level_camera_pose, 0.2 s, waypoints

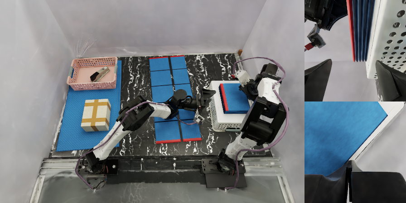R 466 844 525, -2 90 43, 73 -28 62, 0. L 269 840 525, 100 1 -1, 0 100 2, 76. Camera 960, -4 85 52, 100 5 0
R616711381498590543573472562000 L567710381600501499500600502076

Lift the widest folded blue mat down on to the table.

R605710383498590543572471563000 L568714381600504498496600500076
